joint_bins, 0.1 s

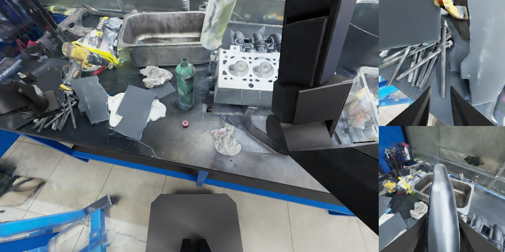R joints -49 5 12 -105 -28 4 77, 663 -75 426, 83 48 -29, 51 -86 3, 35. L joints 56 -72 -83 90 101 40 -32, 537 519 84, 39 19 -90, 43 -90 -1, 29. Torso joints 13. Base. Camera 219 24 515, 50 0 -87, 0 -100 -1

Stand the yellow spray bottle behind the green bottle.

123 125 138 143 120 129 116 0 128 128 128 128 128 128 128 73 128 128 128 128
